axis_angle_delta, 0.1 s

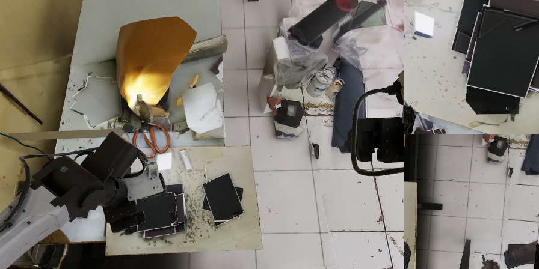R 271 -348 305, 46 3 -89, 1 -100 -2, 94. L 226 121 111, 11 -18 -98, -95 -30 -5, 94. Camera 74 -30 799, 40 -2 -92, -4 -100 0

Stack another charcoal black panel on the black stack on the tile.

right position: 0.0 0.0 0.0
left position: -1.1 -1.9 -0.3; rotation: 0.16 0.48 -0.86 4.1; gripper: 9.4
